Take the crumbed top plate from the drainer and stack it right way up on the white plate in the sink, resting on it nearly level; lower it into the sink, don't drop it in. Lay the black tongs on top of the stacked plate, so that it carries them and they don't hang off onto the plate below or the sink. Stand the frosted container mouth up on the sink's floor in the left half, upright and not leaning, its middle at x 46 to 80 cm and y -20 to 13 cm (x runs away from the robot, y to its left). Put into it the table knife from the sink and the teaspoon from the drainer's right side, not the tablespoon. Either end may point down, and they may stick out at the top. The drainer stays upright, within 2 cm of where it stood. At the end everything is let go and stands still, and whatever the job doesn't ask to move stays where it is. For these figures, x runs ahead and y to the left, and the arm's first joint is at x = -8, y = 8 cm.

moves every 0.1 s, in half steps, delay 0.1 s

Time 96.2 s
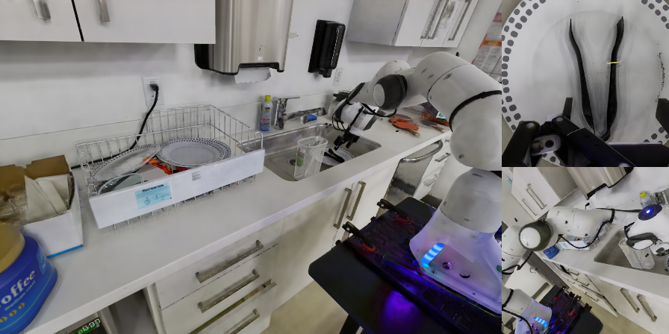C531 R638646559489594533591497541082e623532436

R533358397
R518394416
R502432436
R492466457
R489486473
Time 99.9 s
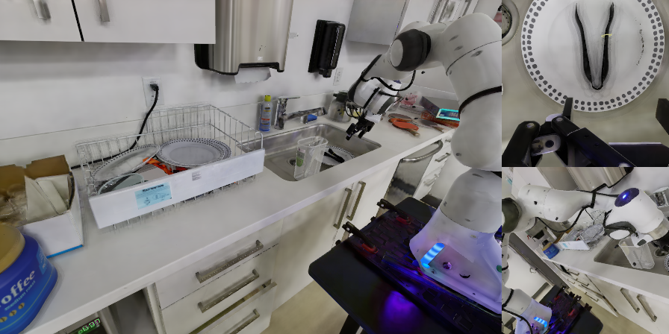C531 R643626546488594532591498542082e623506429

hold
hold
hold
hold
hold
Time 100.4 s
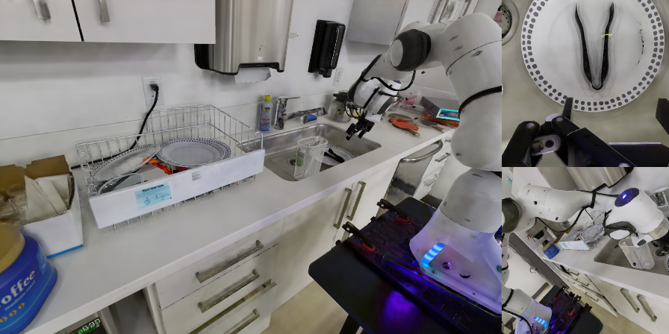C531 R643626546488594532591498542082e623506429

hold
hold
hold
hold
hold
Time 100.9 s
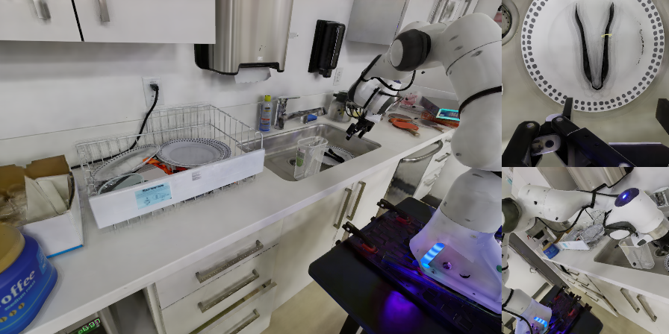C531 R643626546488594532591498542082e623506429

done
